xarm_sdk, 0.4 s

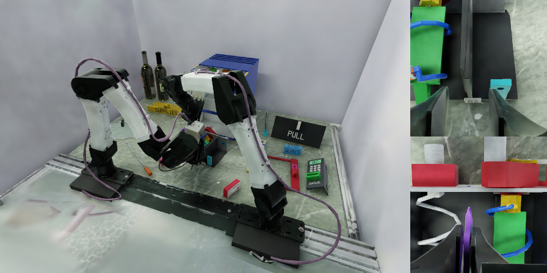R 308 57 122, 65 -16 -74, -21 -98 2, 4. L 181 -10 76, 94 -21 -27, -22 -97 -1, 30. Camera -447 -266 627, 77 29 -58, 35 -94 0
right.set_servo_cartesian([308.2, 56.7, 122.1, 178.1, -41.8, -11.1])
right.set_gripper_position(39)
left.set_servo_cartesian([181.0, -9.9, 75.7, -177.9, -74.3, -15.1])
left.set_gripper_position(292)

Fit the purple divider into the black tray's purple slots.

right.set_servo_cartesian([308.3, 55.4, 120.3, 177.8, -41.6, -10.9])
right.set_gripper_position(0)
left.set_servo_cartesian([181.7, -7.5, 76.5, -177.2, -74.8, -14.9])
left.set_gripper_position(286)
